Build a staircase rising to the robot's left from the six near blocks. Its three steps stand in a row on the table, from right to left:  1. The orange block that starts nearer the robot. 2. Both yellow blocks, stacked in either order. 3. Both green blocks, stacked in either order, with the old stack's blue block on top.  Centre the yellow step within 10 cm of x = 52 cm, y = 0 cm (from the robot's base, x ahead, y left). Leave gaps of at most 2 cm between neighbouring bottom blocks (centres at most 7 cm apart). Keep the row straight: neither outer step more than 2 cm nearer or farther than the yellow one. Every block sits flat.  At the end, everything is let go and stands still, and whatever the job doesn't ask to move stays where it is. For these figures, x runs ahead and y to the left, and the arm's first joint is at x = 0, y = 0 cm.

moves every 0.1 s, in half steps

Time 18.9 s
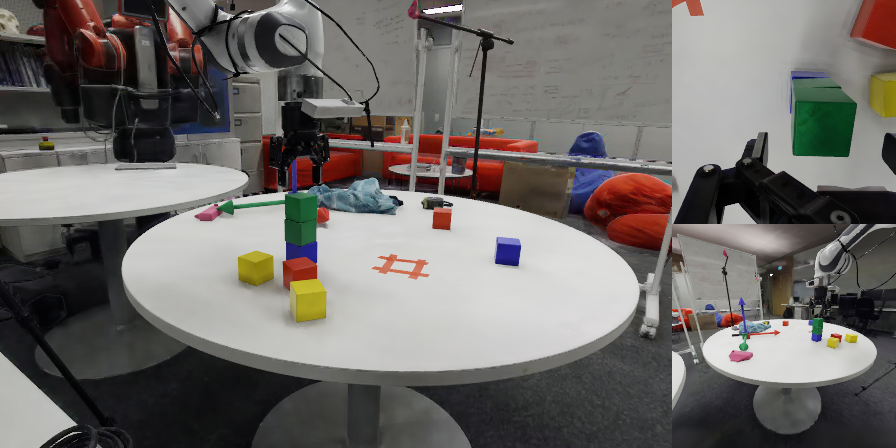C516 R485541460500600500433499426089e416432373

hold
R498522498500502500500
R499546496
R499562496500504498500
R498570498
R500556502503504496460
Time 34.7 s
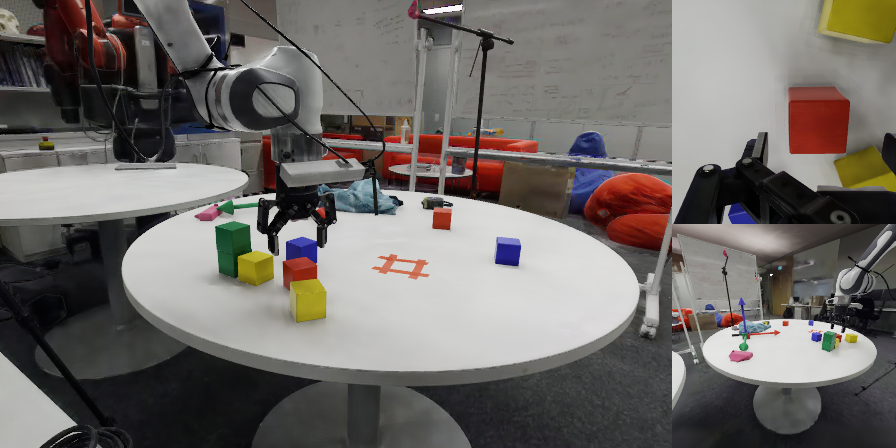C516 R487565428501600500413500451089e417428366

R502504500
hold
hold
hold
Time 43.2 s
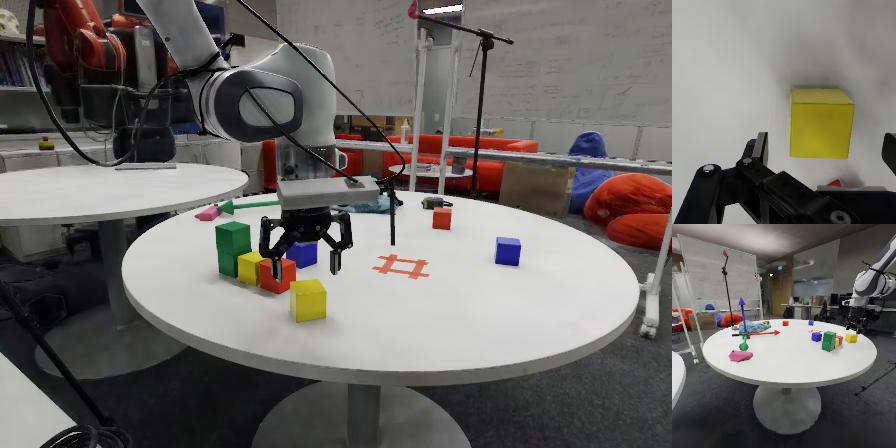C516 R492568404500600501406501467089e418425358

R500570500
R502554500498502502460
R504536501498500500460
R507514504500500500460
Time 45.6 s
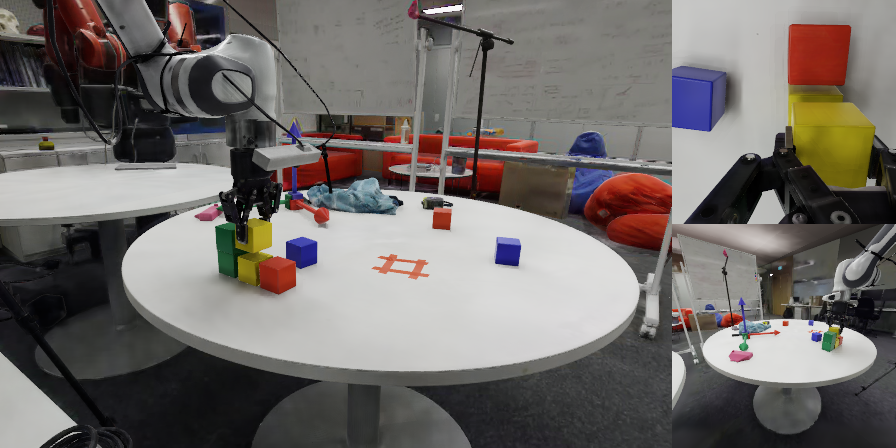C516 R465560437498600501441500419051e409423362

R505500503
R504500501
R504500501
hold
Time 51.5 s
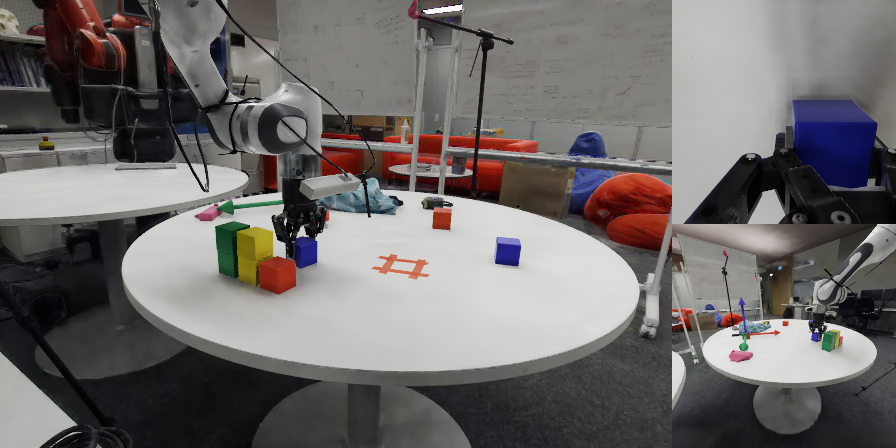C516 R485577460500600500430500428050e424445381

R497396495500496500460
R490360490498494502490
R462334476496488501490
R436324462495484503490
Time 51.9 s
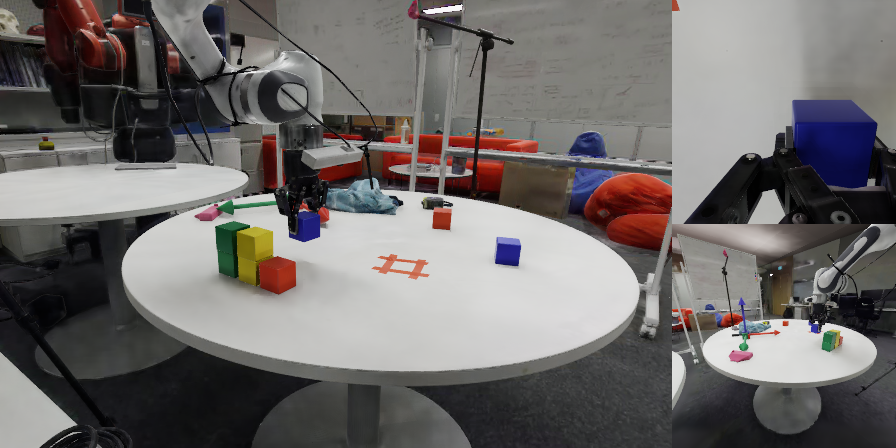C516 R486560461502600502432502427050e420438377

R392352442495482503490
R355384422495480503490
R339436411495480503490
R338472407495482503490
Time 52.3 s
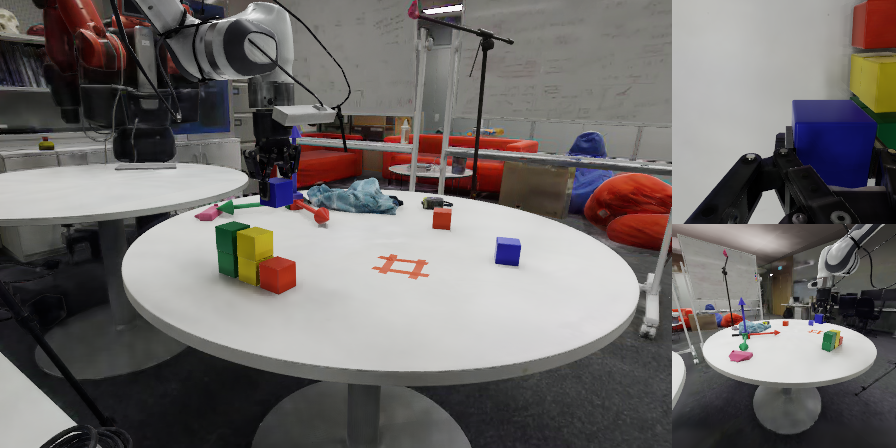C516 R469544456501600501438501422050e410426367

R367502415495486503490
R396520429500492500490
R433524447
R457524462
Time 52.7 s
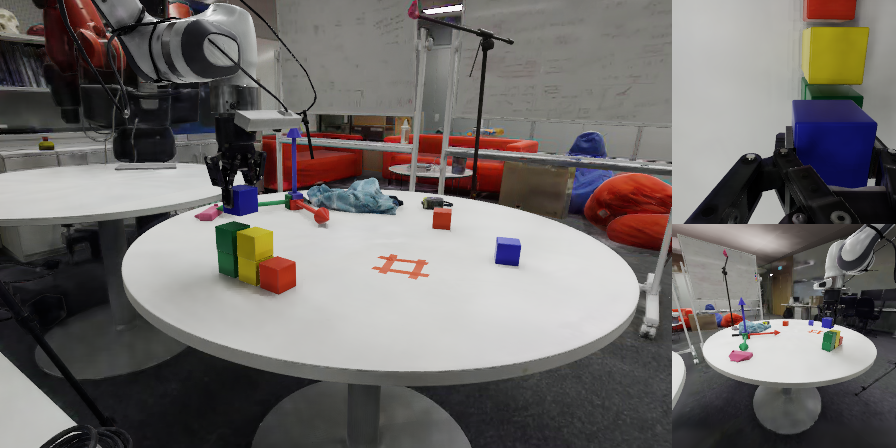C516 R455547449500600499442500419050e403420362

R475512474
R485500483
R488492489
R489488492
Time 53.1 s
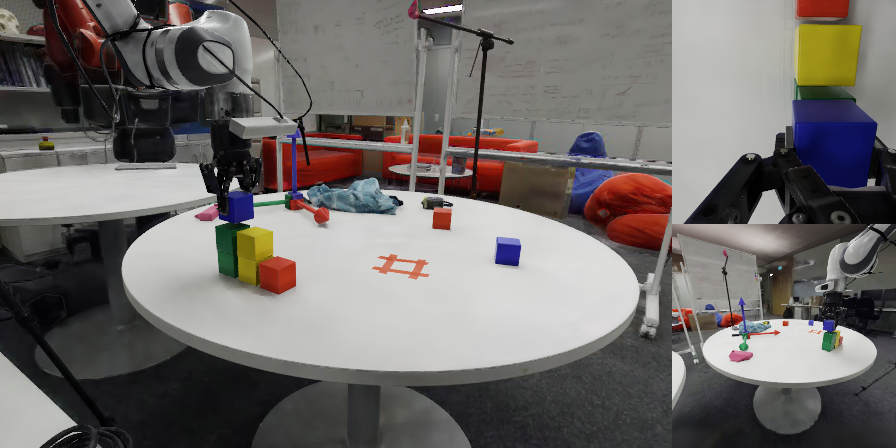C516 R454549447500600500442500419050e403420361

R489488492
R490488490
R490488490
R493492492
R497496493
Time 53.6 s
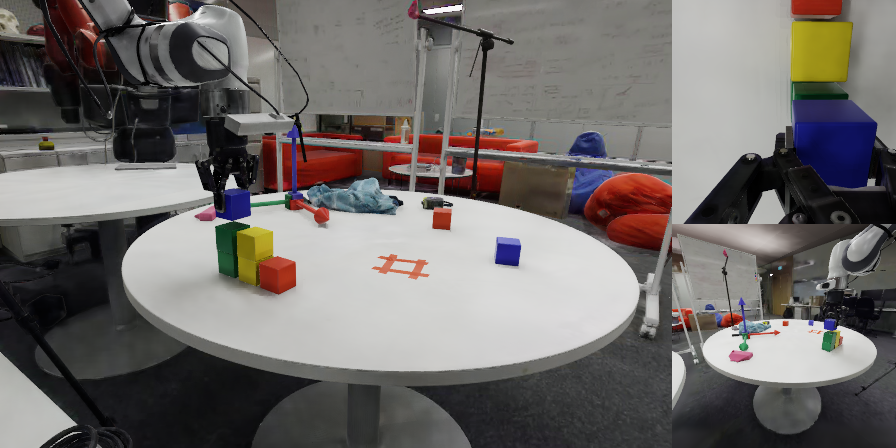C516 R452548446501600500441501419050e401419360

hold
hold
R504504501
R502502502
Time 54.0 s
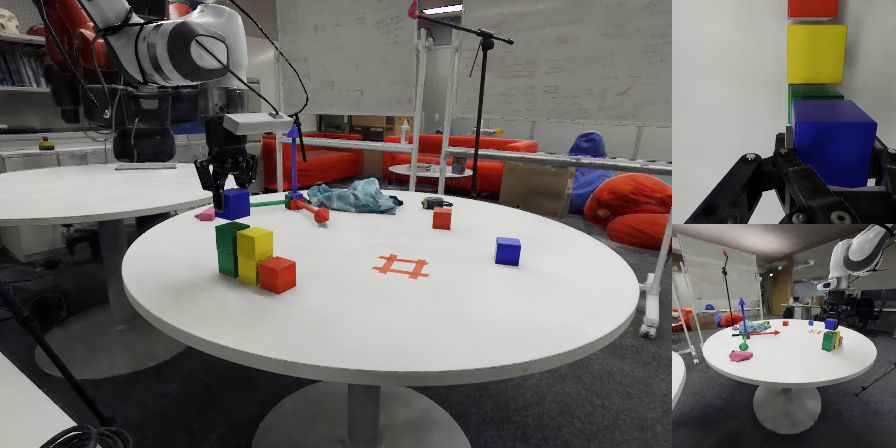C516 R452547445501600500441501419050e401419359

R501502504
R501502504
R501502504
R501502504
R501502504
R501502504
R503514507
R504524511
R504532511
R502536509
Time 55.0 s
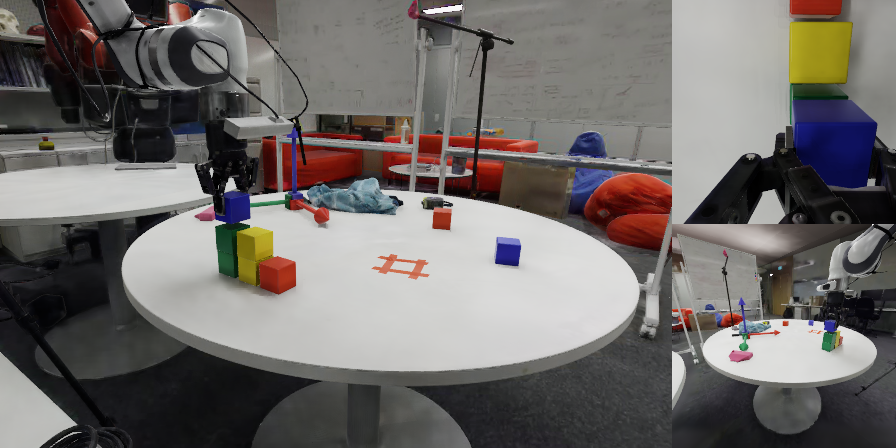C516 R452550446500600501441501419050e402419360

R503530507
R503524507
R503514505
R503510505
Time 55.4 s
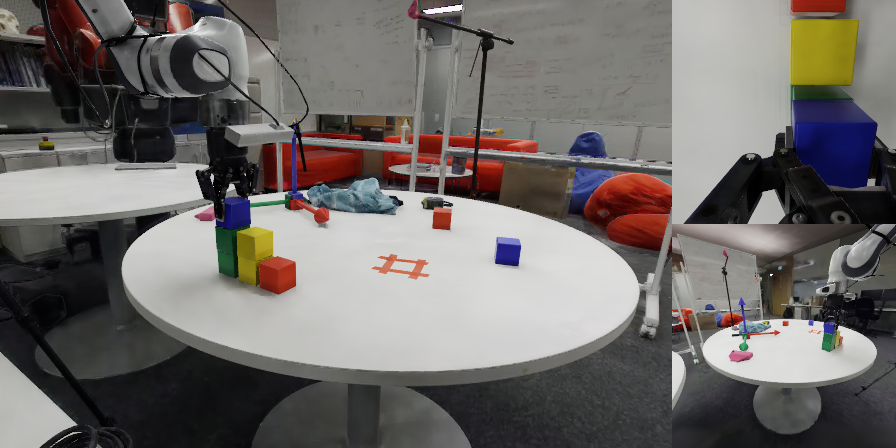C516 R452552446500600501441501419050e403420361

R503508505498498500539
R503504505498498500539
R503482505498498500539
R503458505498498500531
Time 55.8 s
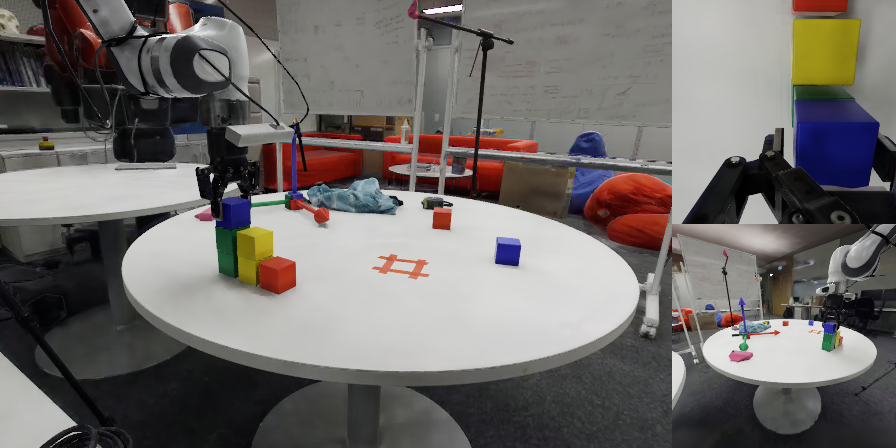C516 R453552447500600501441501419070e403420361

R502420502498498500523
R499390496496498501514
R494386489496500501506
R491394484
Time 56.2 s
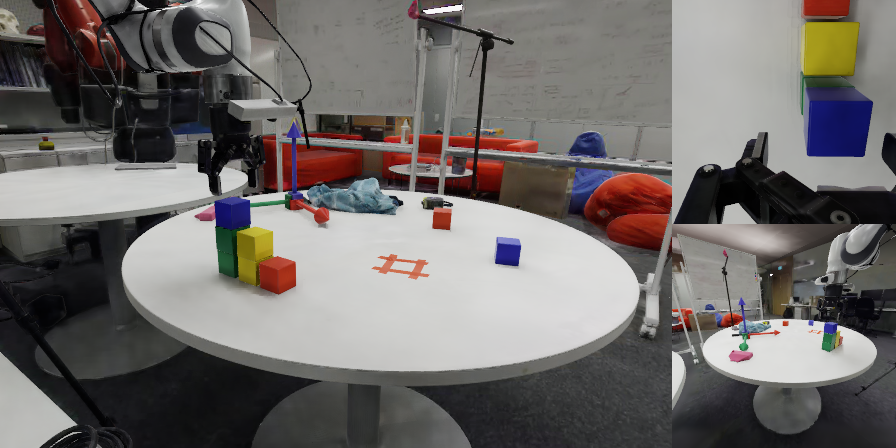C516 R454540449501600502441502419089e400418358

R490430481
R488462481
R489484483495498505500
R489494485495498505500
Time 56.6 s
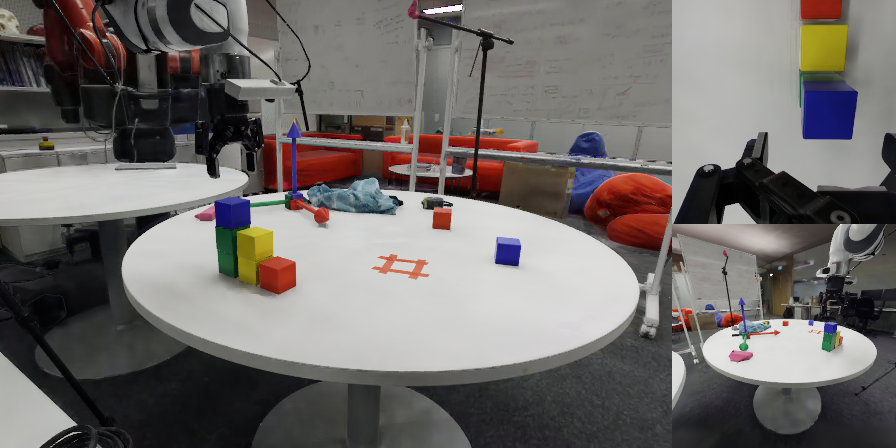C516 R454534449502600502441503420089e398417355

R491496486495498505500
R491494486495498503500
R494494491
R495492493
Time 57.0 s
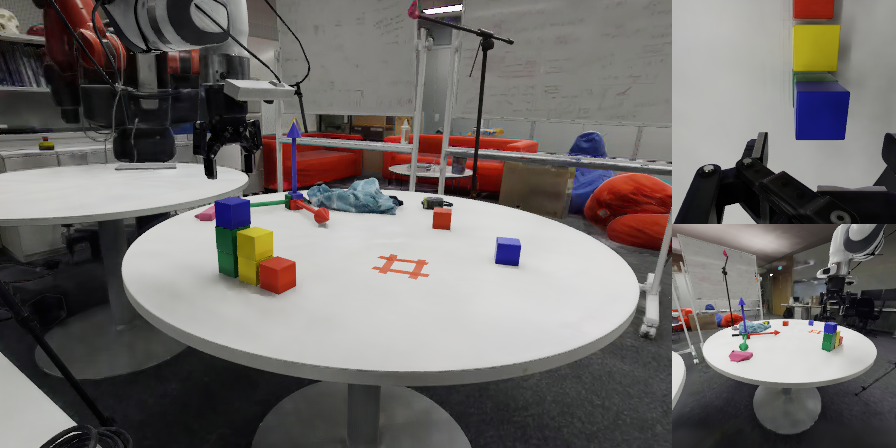C516 R453534447500600500441500419089e397417355

R497492495
R498492498
R500496500
hold
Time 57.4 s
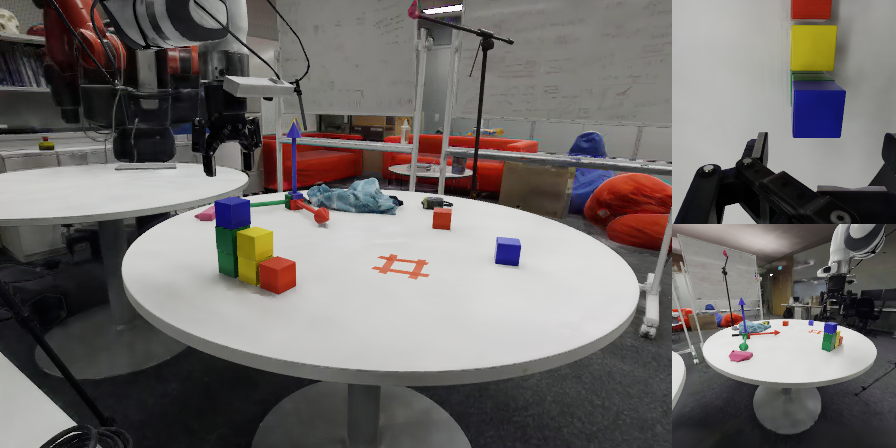C516 R453533447500600500441500419089e397416354

hold
hold
hold
hold
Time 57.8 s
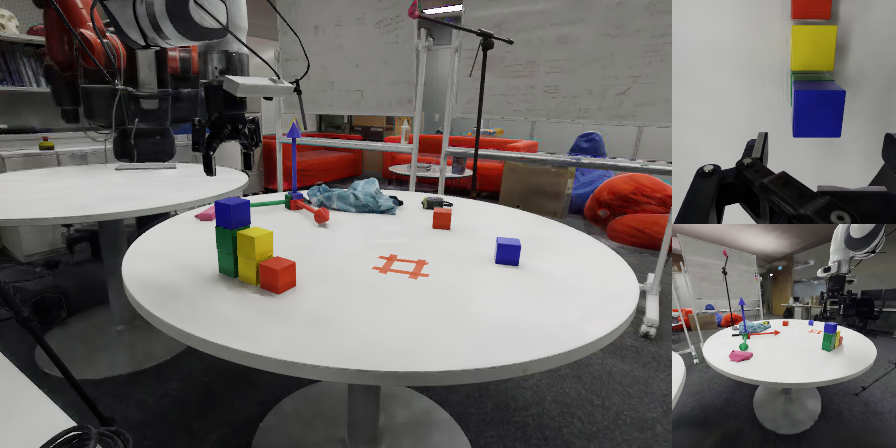C516 R453533447500600500441500419089e397416354

hold
hold
hold
hold
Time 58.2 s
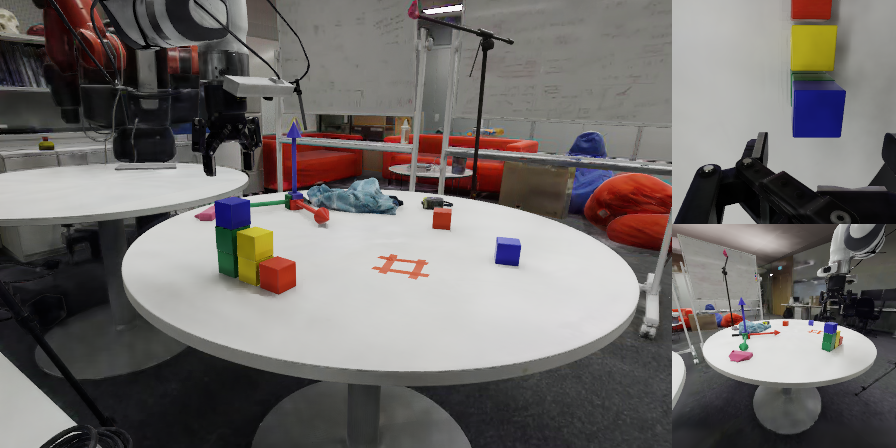C516 R453533447500600500441500419089e397416354

hold
hold
hold
hold
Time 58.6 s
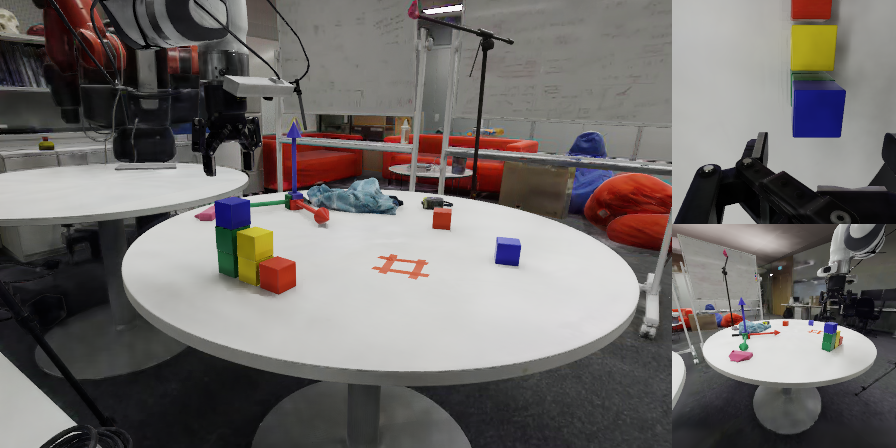C516 R453533447500600500441500419089e397416354

done
